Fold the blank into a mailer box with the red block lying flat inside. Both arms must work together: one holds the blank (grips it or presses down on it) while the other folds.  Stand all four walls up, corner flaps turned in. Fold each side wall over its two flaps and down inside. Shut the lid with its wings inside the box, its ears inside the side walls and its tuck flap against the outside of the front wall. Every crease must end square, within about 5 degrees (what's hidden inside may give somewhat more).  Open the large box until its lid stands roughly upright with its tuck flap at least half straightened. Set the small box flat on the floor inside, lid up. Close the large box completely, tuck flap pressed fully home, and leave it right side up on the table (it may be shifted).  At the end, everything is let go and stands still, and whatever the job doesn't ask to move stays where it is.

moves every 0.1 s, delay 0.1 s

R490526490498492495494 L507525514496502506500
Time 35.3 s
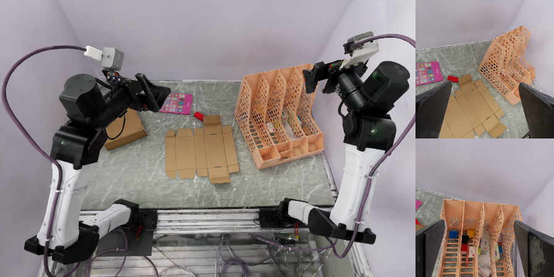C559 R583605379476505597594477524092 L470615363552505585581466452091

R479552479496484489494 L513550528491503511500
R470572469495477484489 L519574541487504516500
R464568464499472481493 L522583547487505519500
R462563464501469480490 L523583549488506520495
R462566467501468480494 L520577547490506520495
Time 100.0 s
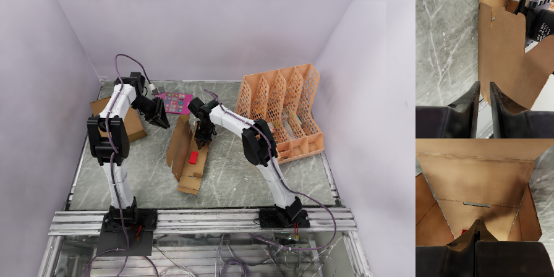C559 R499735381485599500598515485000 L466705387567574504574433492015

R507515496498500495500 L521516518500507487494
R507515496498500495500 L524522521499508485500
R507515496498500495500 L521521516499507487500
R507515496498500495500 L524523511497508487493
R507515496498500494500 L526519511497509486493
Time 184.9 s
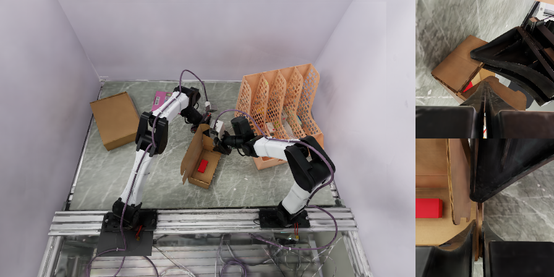C559 R514725374425561525531499595008 L512718377572557461551418475000

L481499525500486500500
L469498526500483500500
L463498522501482500500
L459498517500482500500
L461497504501484499500
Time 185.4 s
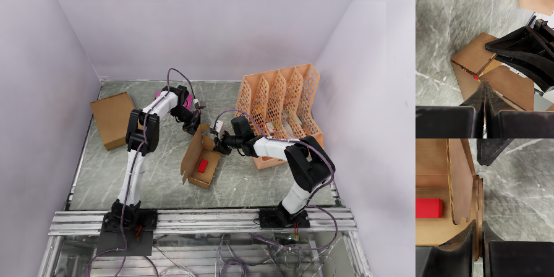C559 R514725374425561525531499595008 L502718382577557472555418485000

L465499493502487499500
L473501485502490499500
L480500479502493498500
L484501476503494498500
L483503470501494498500
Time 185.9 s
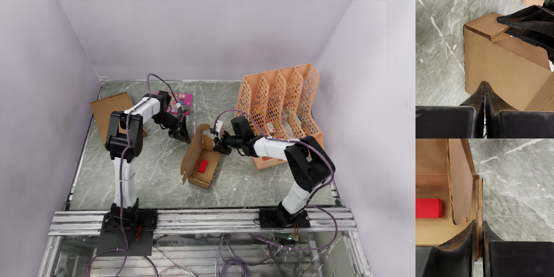C559 R514725374425561525531499595008 L490716374580557482556418492000

L487502480501495498500
L487501481502495498500
L487502478501495498500
L484503467499495498500
L488501477499495498500
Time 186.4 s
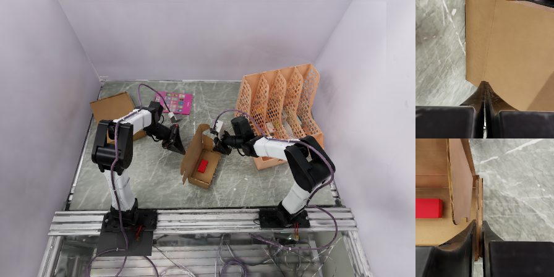C559 R514725374425561525531499595008 L484717360581557487556418493000

L488500479500495497500
L487501476500495497500
L484503467499495497500
L488501475499496498500
L493500479500497497500
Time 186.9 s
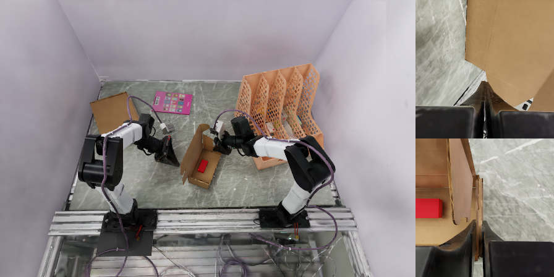C559 R514725374425561525531499595008 L479716346582556491556417496000

L496502482500498497500
L497503479498498497500
L497502482498498498500
L499501491499498498500
L502501495499498498500
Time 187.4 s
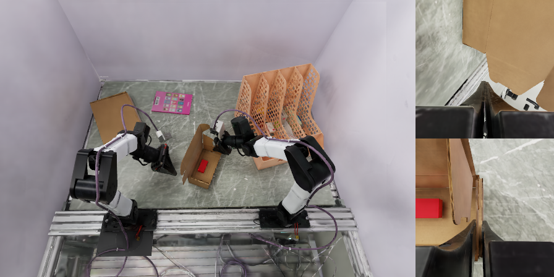C559 R514725374425561525531499595008 L478716337583556493555417496000

L504502496498498498500
L506502495497498498500
L507502495496498498500
L509501495496499498500
L509501495496499498500
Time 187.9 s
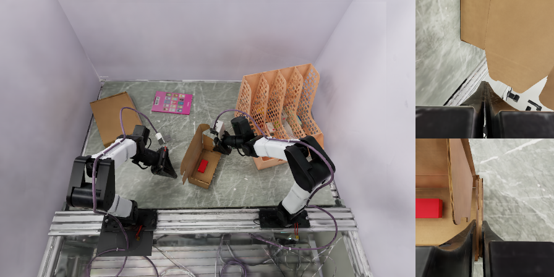C559 R514725374425561525531499595008 L479716335583555495555417495000

L508502495496499498500
L506502498497498499500
L504501500497498499500
L503501502497499499500
L502502502496499499500
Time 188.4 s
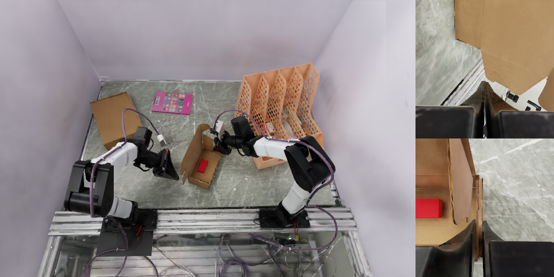C559 R514725374425561525531499595008 L480716333583555495555417495000

L502503501496499499500
L502503501496499499500
L501503501496500499500
L501503500497500499500
hold
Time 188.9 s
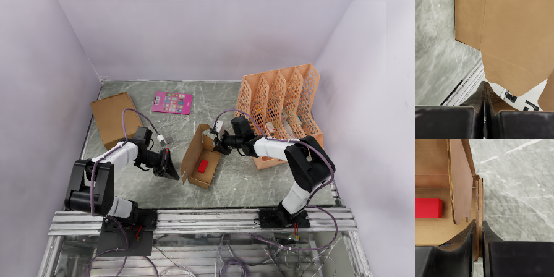C559 R514725374425561525531499595008 L481716333584555494555416497000

hold
hold
hold
hold
L507502499500495494500
L514505497500489488500
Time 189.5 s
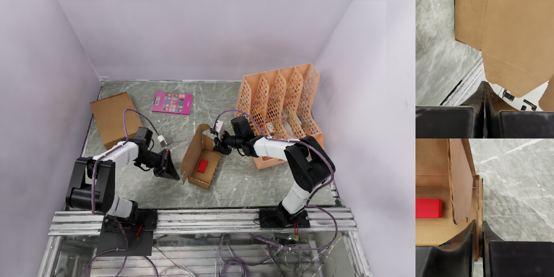C559 R514725374425561525531499595008 L481716333584554494554416498000

L519505495500482489500
L522500499502477492500
L523492510505474495500
L521492517506470498500
L517494523504467500500
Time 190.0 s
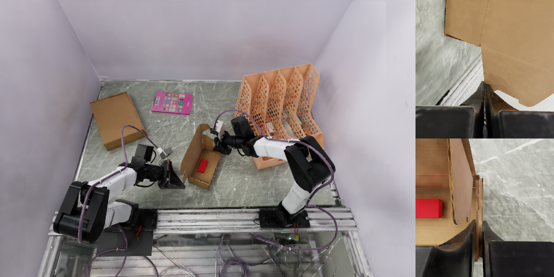C559 R514725374425561525531499595008 L487720326589545506545411508000

L514496525502464501500
L511496528502462501500
L509497529502461501500
L503498529502468500500
L500499532502471500500
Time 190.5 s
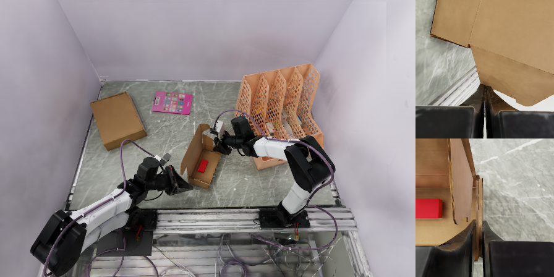C559 R514725374425561525531499595008 L494719325584546531542411518000

L497498534502473500500
L498498529503478500500
L499497525504480500500
L500497526505480500500
L499497523505482500500
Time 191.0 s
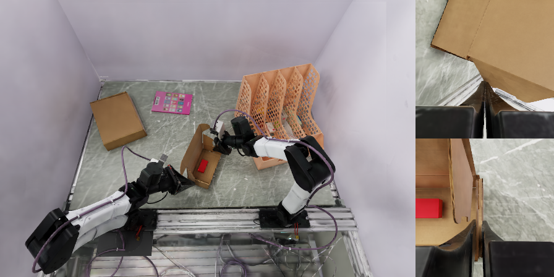C559 R514725374425561525531499595008 L496719330575547547537412528000

L498496521505485499500
L496493521505488499500
L496493518506490499500
L496493515506492499500
L497493515506493499500
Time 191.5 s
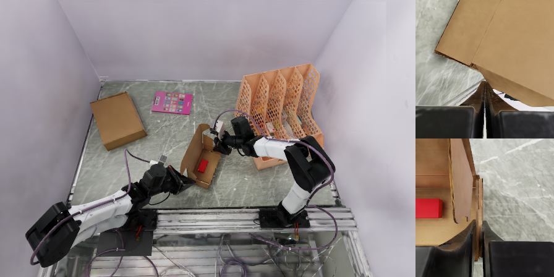C559 R514725374425561525531499595008 L496720332570548553536412532000

L497494512505494499500
L498496509503496499500
L498499505502497500500
L498500502
L499502500
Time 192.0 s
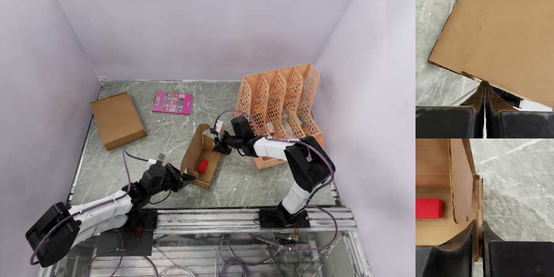C559 R514725374425561525531499595008 L496718336568545559533411530000

hold
L500502499
L500502498
L500501498
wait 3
L501500501
L501501502
L501501502
L502498501
R500499500500500500514 L502497502
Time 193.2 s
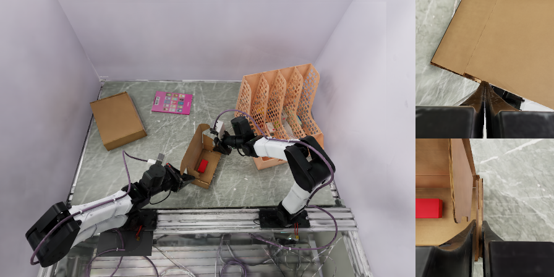C559 R514725374425561525531499595008 L495719336567545559534411530000

R501498500 L502496502
R501497500500500500509 L502496502
R496489505503500502500 L502495502
R497476507506499504500 L502495502
R500468506506499504500 L501496501
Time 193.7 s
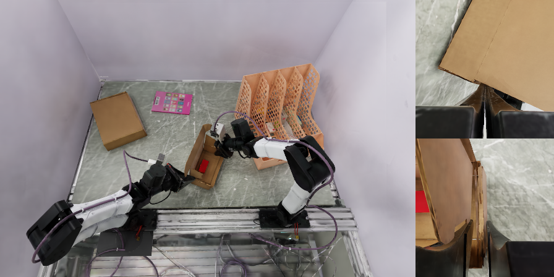C559 R517729371428566522532502595018 L495719336567546559534411531000

R503459505506499504500 L501497501
R504452505507498505500 L501497501
R512450503509498506500 L501497501
R519451501510497507500 L501497501
R514457502510496508500 L501497501
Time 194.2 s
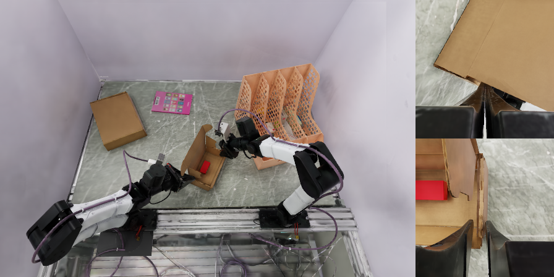C559 R524724369431569522535505594018 L496719336567546559534411531000

R506467489510496509494 L501498501
R496475478510495510494
R489480468510495512492
R481475474513496514495
R475471485514498515500
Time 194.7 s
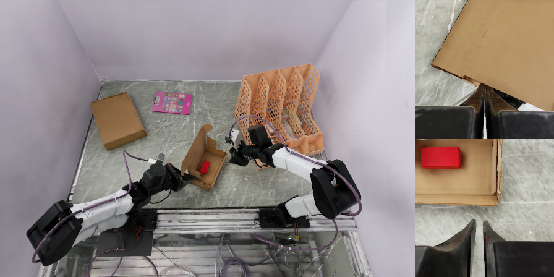C559 R532723359432570522535505593011 L496718336567545559534411530000

R476468500514499514500
R478468506514501513494
R479468508514501513494
R480470504513501513500
R480470505513500513500
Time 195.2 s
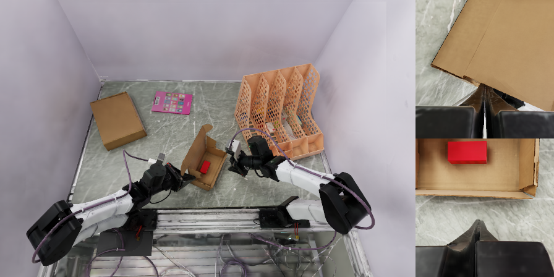C559 R531724349428566522534505594000 L496718336567545559533411530000

R480469508513501512500
R480468509513500512500
R480468509512500512500
R481469509512500512500
R481469509512500512500
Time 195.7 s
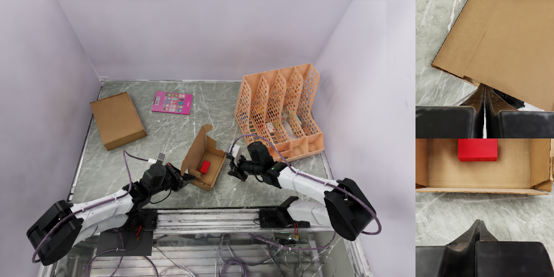C559 R530725344427564524535504594000 L496718336567545559534411530000

R481469511512500512500
R481468514512500512500
R481467516512499512500
R481467516511499511500
R481468515511499511500
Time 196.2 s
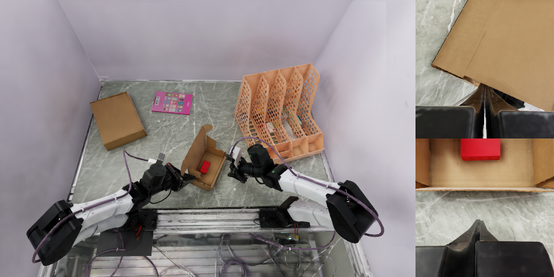C559 R530726343427563525536504593000 L496718336567545559534411530000

R482468515511499511500
R482469515511499510500
R485473514509499509500
R488479511507499507500
R491484509505499505500
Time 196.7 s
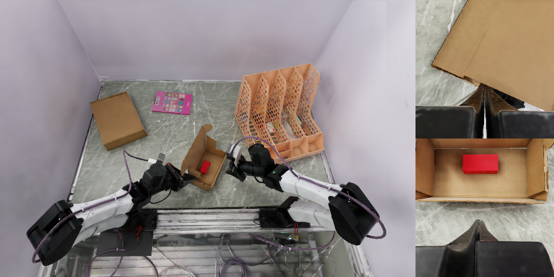C559 R527721345423557529535501594000 L496718336567545559534411530000

R494488506503499503500
R497494503
hold
R501502498
R501503498
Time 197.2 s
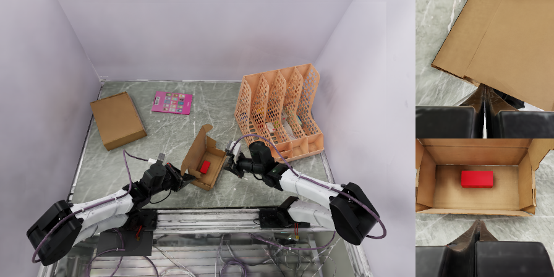C559 R525717347421553531535498594000 L496718336567545559534411530000

R502503499
R502503499
R502503499
R502503499
R502503499
R502503499
R501503499
R501502499
R500502499
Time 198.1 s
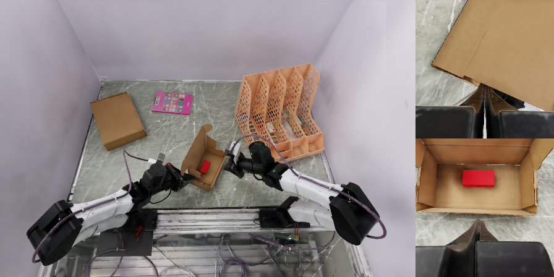C559 R525717347421553530534499594000 L496718336567545559534411530000

hold
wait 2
L489498493499508501500
L478497487497515503500
L473499488497522505500
L477507485495529507500
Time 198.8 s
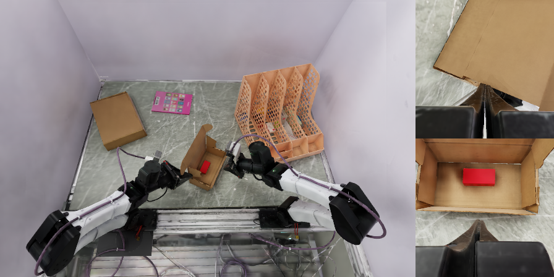C559 R525718347421554529534499594000 L491715339569543559533410527000

L484517484492535509500
L487521483491538508500
R498511497502504502500 L489513485494539504500
R496522493502507504500 L489506488498538502500
R496522492502507504500 L489503490499537501500
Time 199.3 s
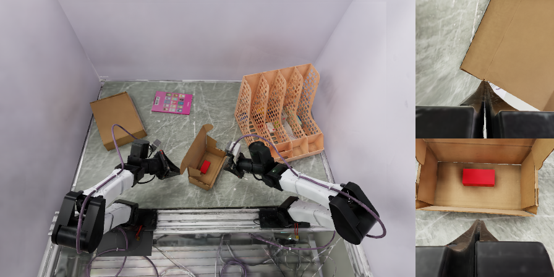C559 R525718346421553531535498594000 L482720343576555533551417522000

R499515495501506503500 L489505490498536501500
R498498505503506504500 L499510496496532501500
R497494506503504504500 L509513501494528501500
R499498502501503503500 L513510498494521500500
L519509502494518500500
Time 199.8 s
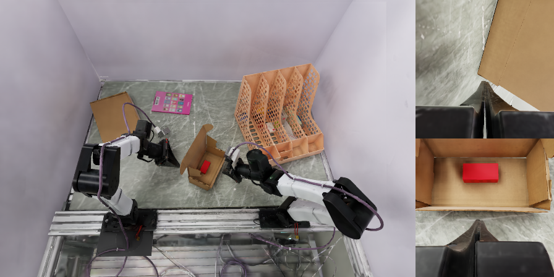C559 R524723345422552535539498592000 L480724352580560506560420500000

R500502498 L521509505494516500500
R501503497 L523510511493515501500
R501502498 L517509504493512501500
L515508496492509502500
L513507491492508502500
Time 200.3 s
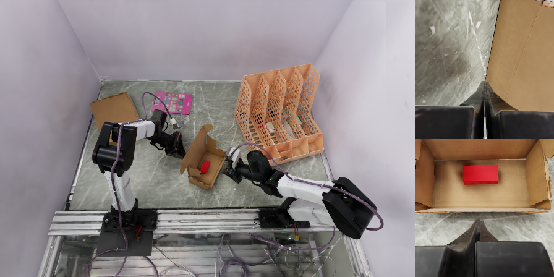C559 R524723345421550536540499591000 L488729361579561493560421488000

L514507492492507503500
L513508492492506503500
L507505488491504503500
L506504485491503502500
L505504482491502502500
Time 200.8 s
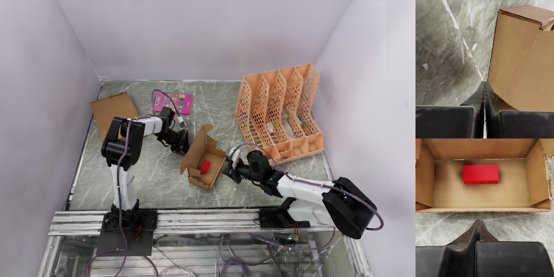C559 R524723345421550536540499591000 L492731365577562489560422484000

L507504480492502502500
L508505480492501502500
L508505481492500502500
L508506481492500502500
L504506480491500502500
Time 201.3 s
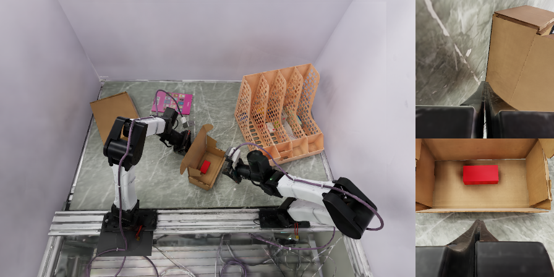C559 R524723345421550536540499591000 L495732364577562487560422482000

L502506480491500502500
L499506481490499502500
L498505481490499502500
L498505481490500502500
L498505481490500502500
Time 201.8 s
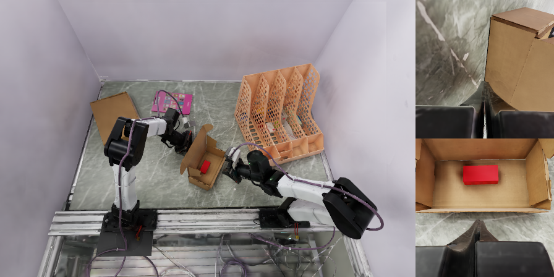C559 R524723345421550536540499591000 L496732364577562488560422482000

L499504482491500502500
L499502485493500502500
L500500490495500501500
L500499496
hold
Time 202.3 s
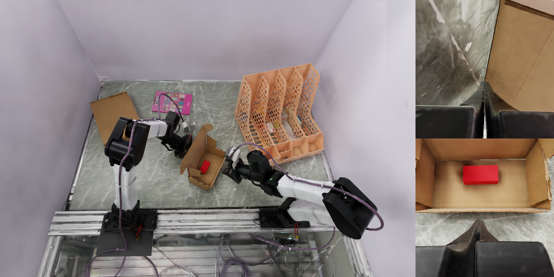C559 R524723345421550536541499591000 L496733359576563483562422488000

hold
hold
hold
L501498501
L501499501
L500499501
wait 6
L504499501500501499500
L507499501500502500500
R497500501 L509499501
R494500503 L510499502501503500500
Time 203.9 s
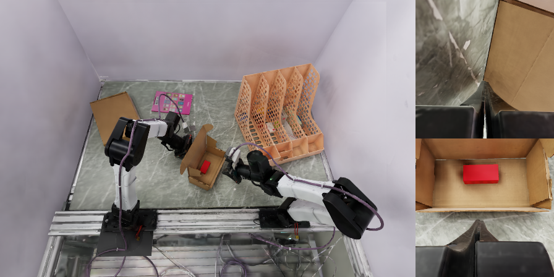C559 R524723345421550535540499591000 L497733358576562482561422489000

R492500504500501500500 L510499502
R489499505 L507499503
R485494507502502502500 L505499503
R483489510503502503500 L504500503
R483486510503502504500 L504500503
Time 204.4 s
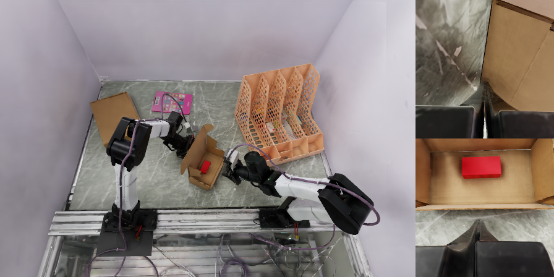C559 R524727344424555535541499591000 L498733358576562481561422487000

R485483511503502505500 L504500503
R486483510503501506500 L504500503
R487485508503501505500 L503500503
R487485508502500505500 L502500502
R488486507502500505500
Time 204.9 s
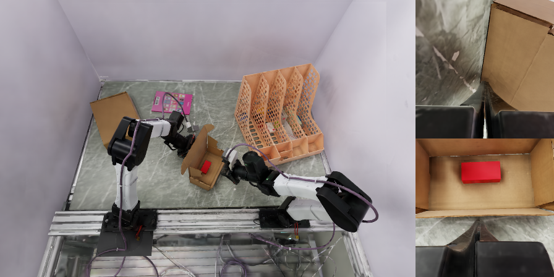C559 R523726345424554536542498591000 L499733359576562481561422486000

R489487506502500504500
R493492504502500503500
R496496501
R498498501
hold
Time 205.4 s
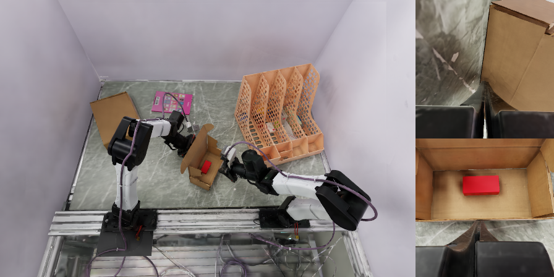C559 R520723346422551537542498591000 L500733359576562481561422486000

hold
hold
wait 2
R507497497500499500500
R513495494500497500500
R506481490500489500500
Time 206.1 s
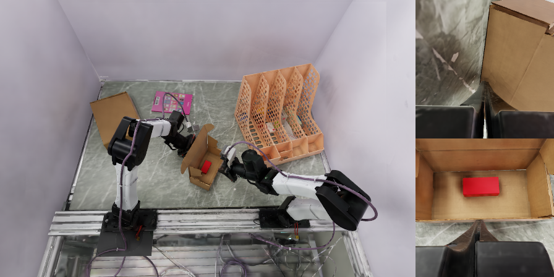C559 R520722347422550538542498591000 L500733359576562481561422486000

R497472485499482498500
R480481480497477496500
R469491478496476496500
R473508476495480494500
R476516476495483494500
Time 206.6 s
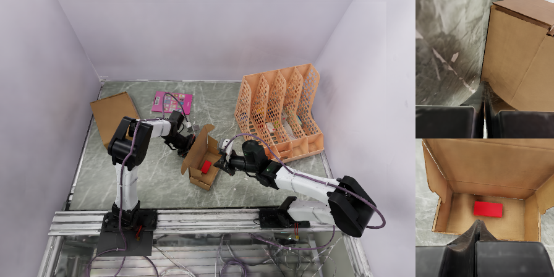C559 R513710345415546526527497596000 L500733359576562481561422486000

R479510481497486496500
R479505486499487498500
R481502489499488498500
R485502490500490499500
R490501491500492499500
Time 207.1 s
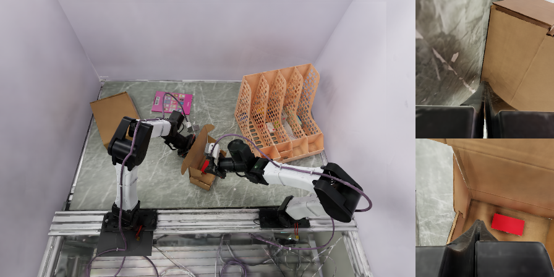C559 R504713341414550512514499599000 L500733359576562481561422486000

R495503489500494499500
R497503489500495499500
R497503488500496499500
R497503489500497499500
R498503490
